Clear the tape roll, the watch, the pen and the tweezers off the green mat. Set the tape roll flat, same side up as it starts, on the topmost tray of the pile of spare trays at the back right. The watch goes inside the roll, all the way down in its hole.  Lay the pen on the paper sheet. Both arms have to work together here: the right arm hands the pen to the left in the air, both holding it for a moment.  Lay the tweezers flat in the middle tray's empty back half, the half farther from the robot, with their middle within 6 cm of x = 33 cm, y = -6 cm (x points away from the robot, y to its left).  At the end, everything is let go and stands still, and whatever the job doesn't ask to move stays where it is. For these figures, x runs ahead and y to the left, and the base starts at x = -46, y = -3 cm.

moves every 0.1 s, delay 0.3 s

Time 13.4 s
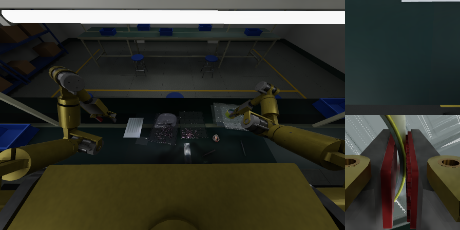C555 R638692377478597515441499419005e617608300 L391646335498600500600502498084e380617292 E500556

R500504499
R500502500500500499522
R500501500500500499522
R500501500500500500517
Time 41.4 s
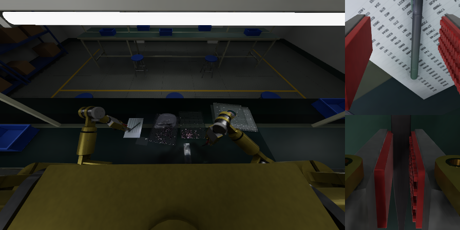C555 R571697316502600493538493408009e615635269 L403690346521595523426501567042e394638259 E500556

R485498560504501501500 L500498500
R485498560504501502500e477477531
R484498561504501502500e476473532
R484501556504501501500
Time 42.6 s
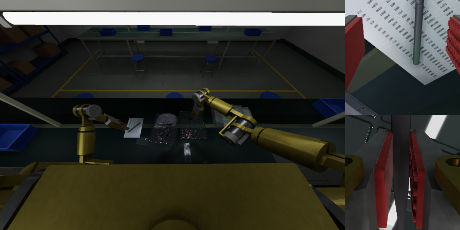C555 R554704380498600506536506407009e588603307 L403685345521595524426500567048e397638260 E500556

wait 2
R501503500
R501506500
R500509500
R499510500
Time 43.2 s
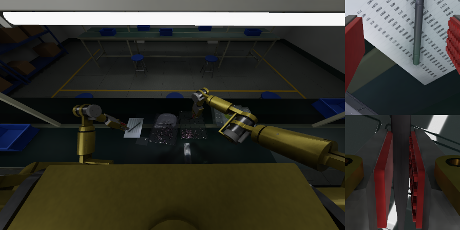C555 R553705381498600506536506407009e587599309 L403685345521595524426500567048e397638260 E500556

R500506500
R500503500e503498502
R500501500500500501517e505498502
R501500501500500500517
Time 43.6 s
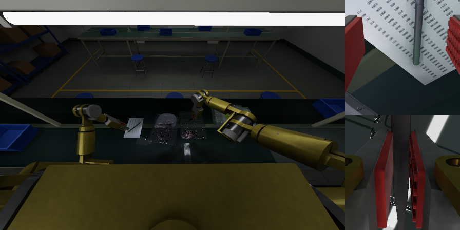C555 R554709381498600506536506407009e585598309 L403685345521595524426500567048e397638260 E500556

R501500500500500500513
Re503502500
hold
hold
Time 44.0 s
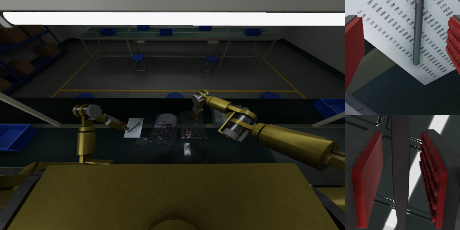C555 R554709381497600506536506407023e585596310 L403685345521595524426500567048e397638260 E500556

hold
hold
hold
R500497500
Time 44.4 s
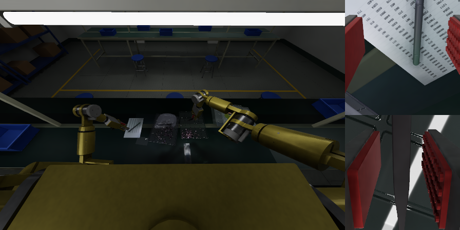C555 R554709381497600506536507407024e586597310 L403685345521595524426500567048e397638260 E500556

R500494500
R503486501
R506479501
R513471503501500500513
R518466504500500500513
R519467505500500500519e524492506
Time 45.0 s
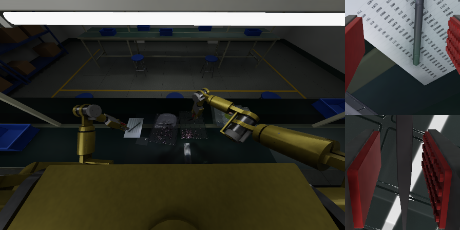C555 R554704381497600506536507407024e589598310 L403685345521595524426500567048e397638260 E500556

R520468505500500500512e524491505
R515477505501500500511
R509485504501500500506
R504493501
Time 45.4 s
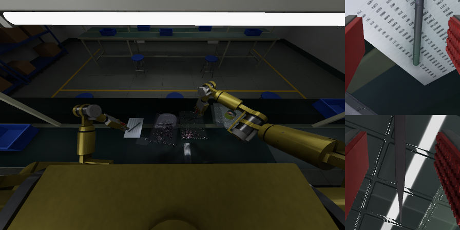C555 R561691382497600506536506407041e599598310 L403685345521595524426500567048e397638260 E500556

R500498501
hold
hold
hold
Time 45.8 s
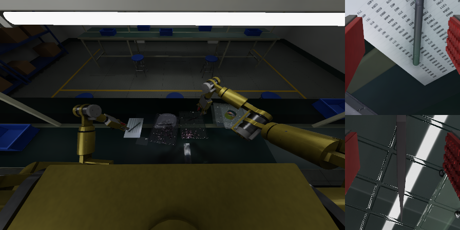C555 R565686383497600506536507407048e603597311 L403685345521595524426500567048e397638260 E500556

hold
hold
hold
hold
